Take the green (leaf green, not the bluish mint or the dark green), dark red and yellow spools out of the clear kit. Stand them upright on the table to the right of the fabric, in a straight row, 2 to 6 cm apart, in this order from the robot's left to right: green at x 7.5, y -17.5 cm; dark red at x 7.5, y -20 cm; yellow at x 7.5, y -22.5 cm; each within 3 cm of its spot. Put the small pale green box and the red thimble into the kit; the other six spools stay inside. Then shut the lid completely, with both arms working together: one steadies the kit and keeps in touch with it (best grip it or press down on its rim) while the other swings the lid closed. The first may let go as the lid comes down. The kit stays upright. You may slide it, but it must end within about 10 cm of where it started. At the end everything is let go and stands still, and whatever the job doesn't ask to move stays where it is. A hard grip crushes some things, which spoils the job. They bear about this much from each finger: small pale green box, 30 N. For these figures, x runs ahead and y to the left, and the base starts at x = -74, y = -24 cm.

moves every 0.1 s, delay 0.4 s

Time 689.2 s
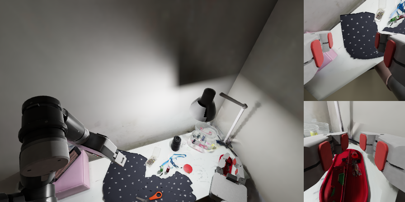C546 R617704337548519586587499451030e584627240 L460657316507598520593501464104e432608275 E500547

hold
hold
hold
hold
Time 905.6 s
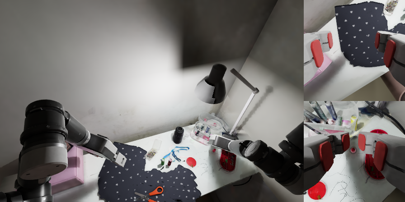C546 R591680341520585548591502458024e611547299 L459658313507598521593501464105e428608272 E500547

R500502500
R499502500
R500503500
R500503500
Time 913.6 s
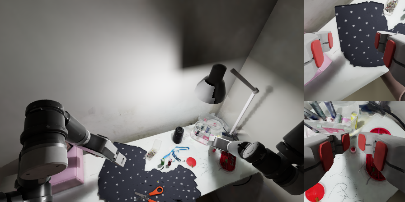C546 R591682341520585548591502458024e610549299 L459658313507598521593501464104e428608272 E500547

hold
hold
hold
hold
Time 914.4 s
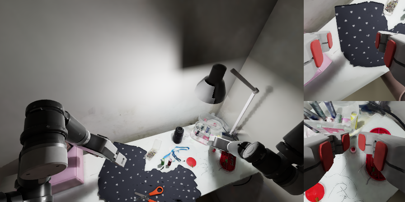C546 R591682341520585548591502458024e610549299 L459658313507598521593501464105e428608272 E500547

hold
hold
hold
hold
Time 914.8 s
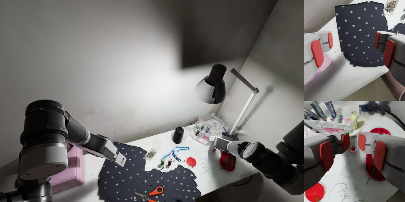C546 R591682341520585548591502458024e610549299 L459658313507598521593501464105e428608272 E500547

hold
hold
hold
hold
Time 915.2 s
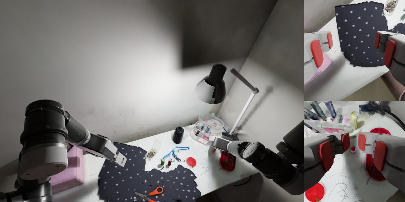C546 R591682341520585548591502458024e610549299 L459658313507598521593501464106e428608272 E500547

hold
hold
hold
hold
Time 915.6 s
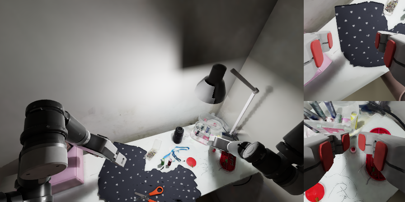C546 R591682341520585548591502458024e610549299 L459658313507598521593501464105e428608272 E500547

hold
hold
hold
R499502499
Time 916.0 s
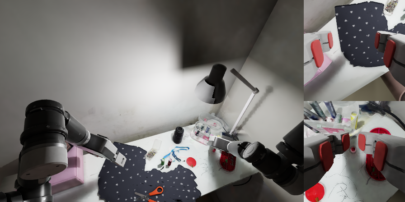C546 R591682341520585548591502458024e610549299 L459658313507598521593501464105e428608272 E500547

R498504498
R497504498
R497503498
R499502499
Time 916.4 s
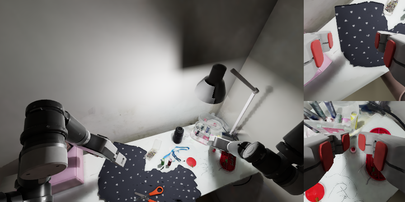C546 R591682341520586548591502458024e610549299 L459658313507598521593501464105e428608272 E500547

R500502500
R500503500
R500503500
R500503500
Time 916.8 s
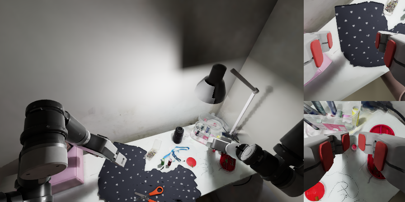C546 R590684340520586548591502458024e609551299 L459658313507598521593501464105e428608272 E500547

R500502500
R500502500
R500502500
R500502499
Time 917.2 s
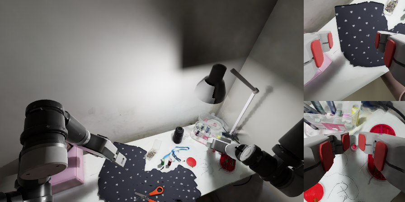C546 R590685340520585548591502458024e609552299 L459658313507598521593501464104e428608272 E500547

R500502500
R501502500
R501502500
R500503500
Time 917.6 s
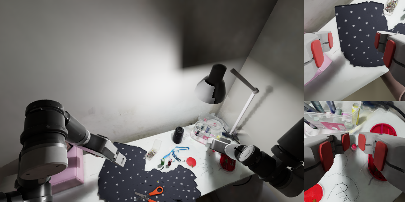C546 R590686340520585548591502458024e609552300 L459658313507598521593501464105e428608272 E500547

R500503500
R500502500
R500502499
hold
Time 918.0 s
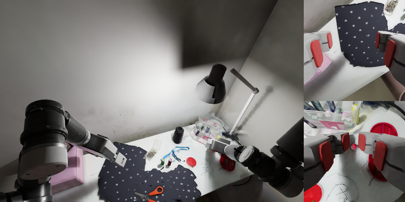C546 R590687341520585548591502458024e609553300 L459658313507598521593501464105e428608272 E500547

hold
hold
hold
hold
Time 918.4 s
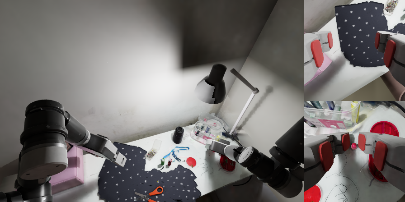C546 R590688340520586548591502458024e608554300 L459658313507598521593501464104e428608272 E500547

hold
hold
hold
hold
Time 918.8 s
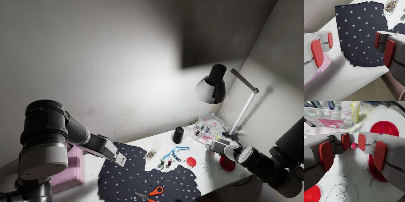C546 R590688340520586548591502458024e608554300 L459658313507598521593501464105e428608272 E500547

hold
hold
hold
hold
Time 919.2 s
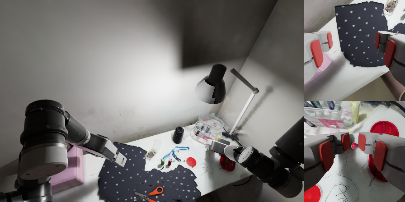C546 R590688340520586548591502458024e608554300 L459658313507598521593501464105e428608272 E500547

hold
hold
hold
hold
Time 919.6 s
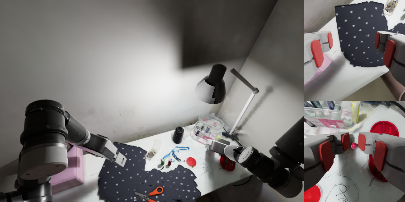C546 R590688340520586548591502458024e608554300 L459658313507598521593501464104e428608272 E500547

hold
hold
hold
hold
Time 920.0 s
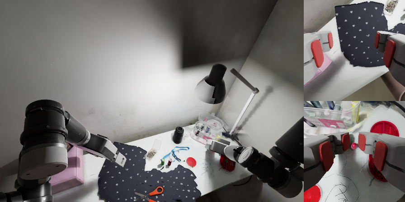C546 R590688340520586548591502458024e608554300 L459658313507598521593501464105e428608272 E500547

hold
hold
hold
hold
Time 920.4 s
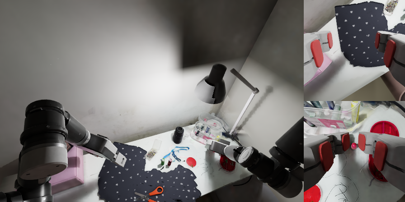C546 R590688340520586548591502458024e608554300 L459658313507598521593501464106e428608272 E500547

hold
hold
hold
hold
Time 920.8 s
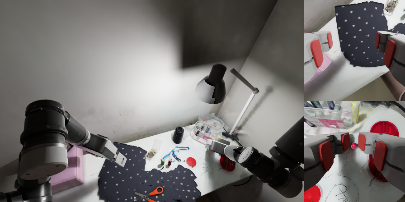C546 R590688340520586548591502458024e608554300 L459658313507598521593501464105e428608272 E500547

hold
hold
hold
hold
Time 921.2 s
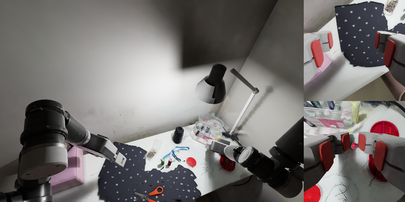C546 R590688340520586548591502458024e608554300 L459658313507598521593501464104e428608272 E500547

hold
hold
hold
hold
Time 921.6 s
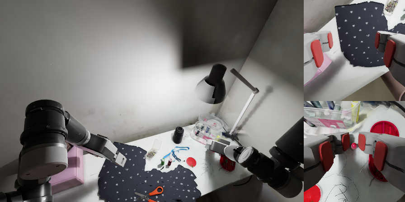C546 R590688340520586548591502458024e608554300 L459658313507598521593501464105e428608272 E500547

hold
hold
hold
hold
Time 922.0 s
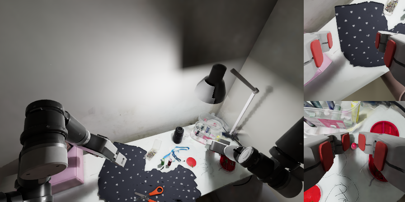C546 R590688340520586548591502458024e608554300 L459658313507598521593501464105e428608272 E500547

hold
hold
hold
hold
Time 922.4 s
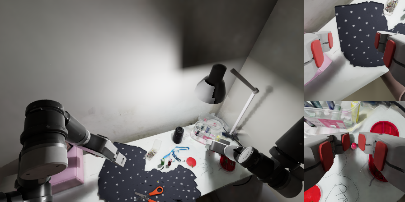C546 R590688340520586548591502458024e608554300 L459658313507598521593501464105e428608272 E500547

hold
hold
hold
hold
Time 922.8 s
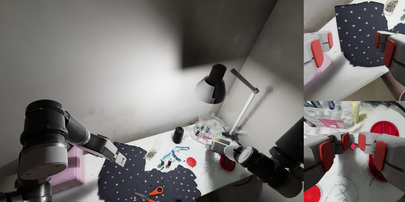C546 R590688340520586548591502458024e608554300 L459658313507598521593501464105e428608272 E500547

hold
hold
hold
hold
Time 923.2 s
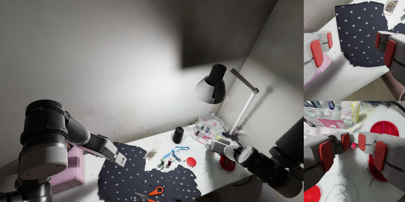C546 R590688340520586548591502458024e608554300 L459658313507598521593501464105e428608272 E500547

hold
hold
R500501501500500500489
R500501501500500500489
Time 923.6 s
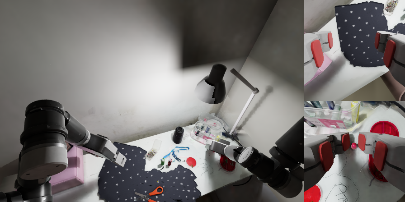C546 R590688340520586548591502458024e608554300 L459658313507598521593501464104e428608272 E500547

hold
R500501501
hold
hold
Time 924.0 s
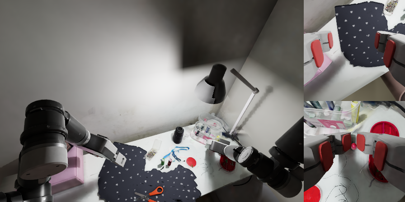C546 R590688341520585548591502458013e608554300 L459658313507598521593501464105e428608272 E500547

hold
hold
hold
hold
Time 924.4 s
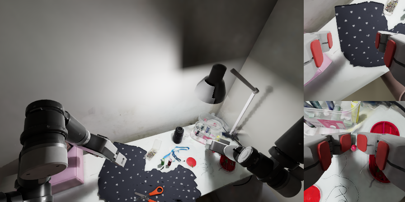C546 R590688341520585548591502458013e608555300 L459658313507598521593501464105e428608272 E500547

hold
hold
hold
hold
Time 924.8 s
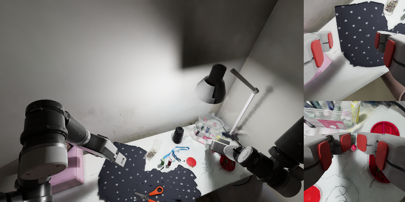C546 R590688341520585548591502458013e608555300 L459658313507598521593501464104e428608272 E500547

hold
hold
hold
hold
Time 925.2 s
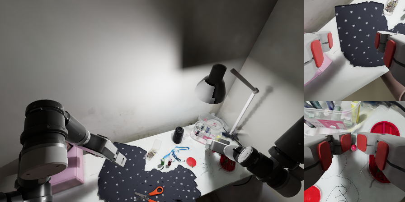C546 R590688341520585548591502458013e608555300 L459658313507598521593501464105e428608272 E500547

hold
hold
hold
hold
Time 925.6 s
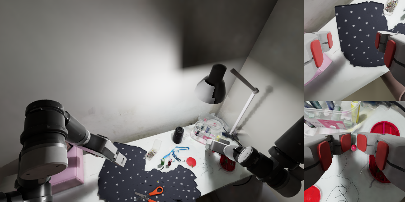C546 R590688341520585548591502458013e608555300 L459658313507598521593501464105e428608272 E500547

hold
hold
hold
R501499500
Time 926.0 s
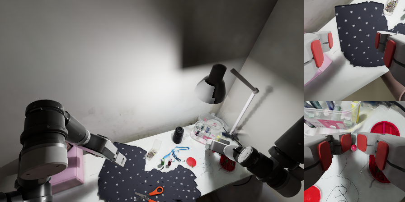C546 R590688341520585548591502458013e608555300 L459658313507598521593501464104e428608272 E500547

R501498500
R500498500
R500497500
R500497500
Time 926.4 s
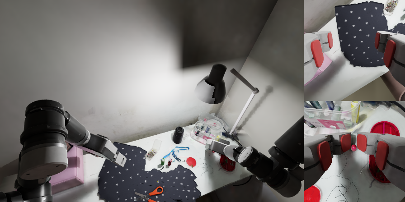C546 R590688341520585548591502458013e608554300 L459658313507598521593501464105e428608272 E500547

hold
hold
hold
hold
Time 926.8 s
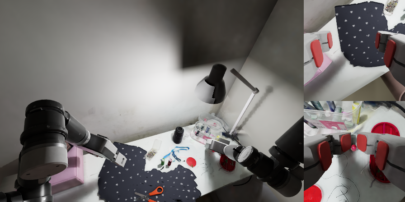C546 R590688341520585548591502458013e608554300 L459658313507598521593501464105e428608272 E500547

hold
hold
hold
hold
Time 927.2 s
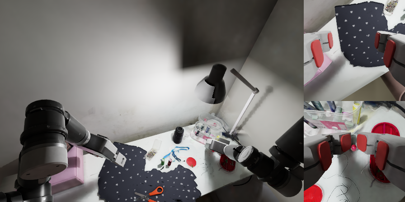C546 R590687341520585548591502458013e608554300 L459658313507598521593501464105e428608272 E500547

hold
hold
hold
hold
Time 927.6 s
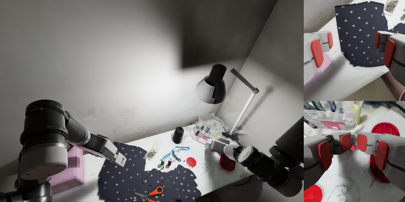C546 R590687341520585548591502458013e608554300 L459658313507598521593501464105e428608272 E500547

hold
hold
hold
hold
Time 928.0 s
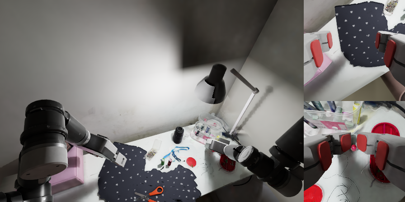C546 R590687341520585548591502458013e608554300 L459658313507598521593501464105e428608272 E500547

hold
hold
hold
hold
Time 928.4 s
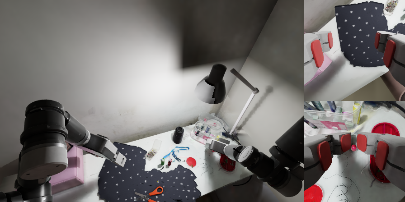C546 R590687341520585548591502458013e608554300 L459658313507598521593501464104e428608272 E500547

hold
hold
hold
hold
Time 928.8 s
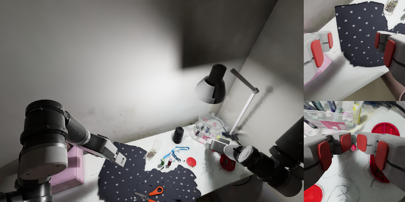C546 R590687341520585548591502458013e608554300 L459658313507598521593501464105e428608272 E500547

hold
hold
hold
hold
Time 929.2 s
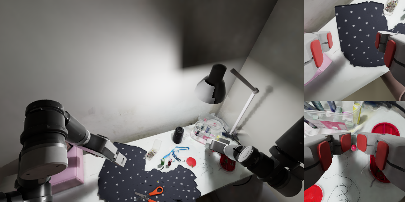C546 R590687341520585548591502458013e608554300 L459658313507598521593501464105e428608272 E500547

hold
hold
hold
hold
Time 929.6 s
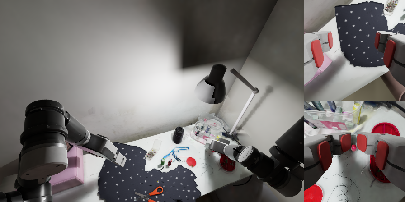C546 R590687341520585548591502458013e608554300 L459658313507598521593501464104e428608272 E500547

hold
hold
hold
hold
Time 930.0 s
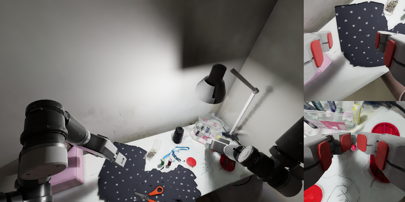C546 R590687341520585548591502458013e608554300 L459658313507598521593501464106e428608272 E500547

hold
hold
hold
hold
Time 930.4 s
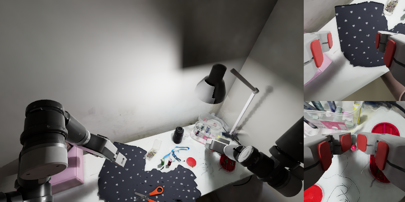C546 R590687341520585548591502458013e608554300 L459658313507598521593501464105e428608272 E500547

hold
hold
hold
hold
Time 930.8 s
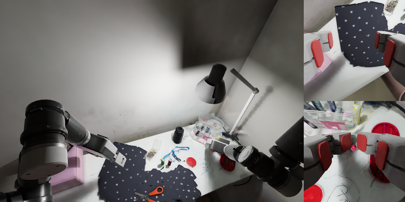C546 R590687341520585548591502458013e608554300 L459658313507598521593501464105e428608272 E500547

hold
hold
hold
hold
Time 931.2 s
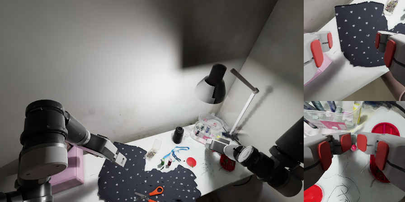C546 R590687341520585548591502458013e608554300 L459658313507598521593501464106e428608272 E500547

hold
hold
hold
hold
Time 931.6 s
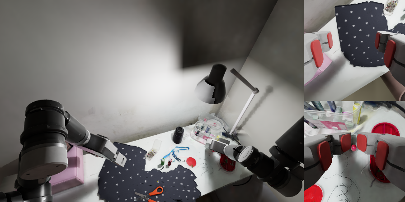C546 R590687341520585548591502458013e608554300 L459658313507598521593501464105e428608272 E500547

hold
hold
hold
hold
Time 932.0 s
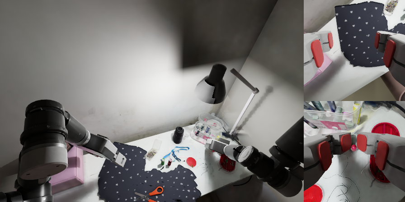C546 R590687341520585548591502458013e608554300 L459658313507598521593501464105e428608272 E500547

hold
hold
hold
hold
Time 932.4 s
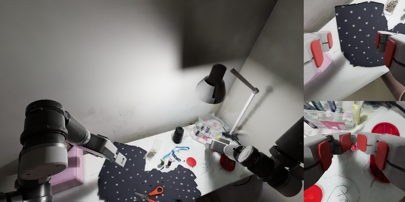C546 R590687341520585548591502458013e608554300 L459658313507598521593501464106e428608272 E500547

hold
hold
hold
hold
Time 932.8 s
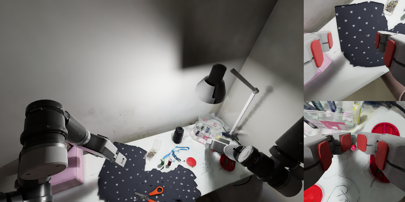C546 R590687341520585548591502458013e608554300 L459658313507598521593501464105e428608272 E500547

hold
hold
R500498500
R500497500
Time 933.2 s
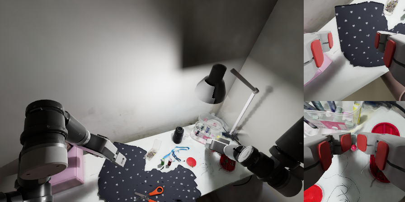C546 R590687341520585548591502458013e608554300 L459658313507598521593501464105e428608272 E500547

R500495500
R500493500
R500492500
R500491500
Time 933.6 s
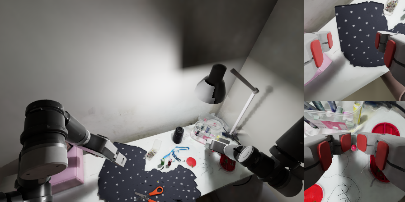C546 R590687341520585548591502458013e608553300 L459658313507598521593501464106e428608272 E500547

R500492500
R501492501
R500494501
R500496500
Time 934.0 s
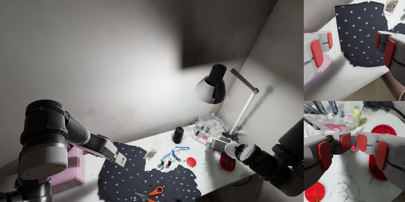C546 R590684341520585548591502459013e609551299 L459658313507598521593501464105e428608272 E500547

R500498500
hold
hold
hold
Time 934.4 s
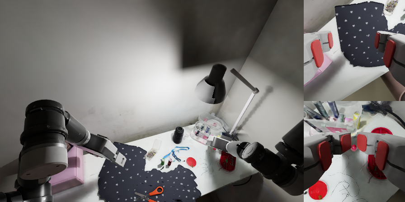C546 R590681341520585548591502458013e609549299 L459658313507598521593501464105e428608272 E500547

hold
hold
hold
hold
